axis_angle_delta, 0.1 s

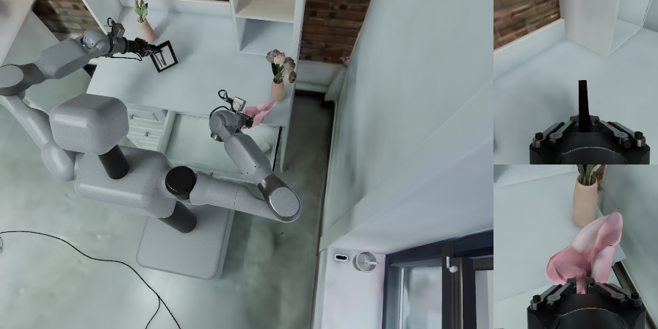R 387 -345 481, 53 -17 -83, -30 -95 0, 11. L 654 130 507, 49 -55 -68, -75 -66 0, 13. Camera -256 -545 1764, 32 13 -94, 19 -98 -7

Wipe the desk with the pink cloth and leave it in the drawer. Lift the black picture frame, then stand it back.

right position: 3.8 5.0 -1.1; rotation: -0.17 -0.22 0.96 1.0; gripper: 0.0
left position: -0.9 6.2 0.7; rotation: -0.07 -0.07 0.99 6.0; gripper: 0.0
